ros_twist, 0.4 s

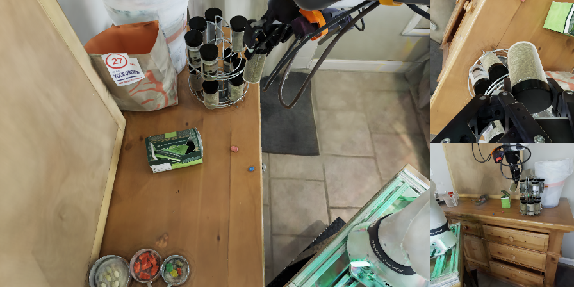R 492 -4 249, 20 28 -94, 17 94 31, 44. Camera 163 399 794, 35 -30 -89, -65 -76 0

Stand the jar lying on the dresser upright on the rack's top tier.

twist: {linear: {x: 0.061, y: -0.002, z: 0.004}, angular: {x: -0.34, y: -0.29, z: 0.40}}
gripper: {position: 0.004}
